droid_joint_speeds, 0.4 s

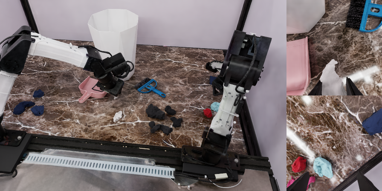R joints -16 92 62 -52 -14 -66, 304 -460 84, 21 19 -96, 74 -67 3, 80. L joints -63 125 94 -40 -20 -37, 270 -7 52, 43 -12 -89, -38 -93 -6, 34. Camera -486 -221 767, 72 9 -69, 12 -99 0

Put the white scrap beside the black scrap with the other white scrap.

[0.04, 0.08, -0.08, 0.59, -0.11, 0.64, 0.16, -0.20, -0.41, -0.51, 0.09, -0.02, -0.07, 0.72]
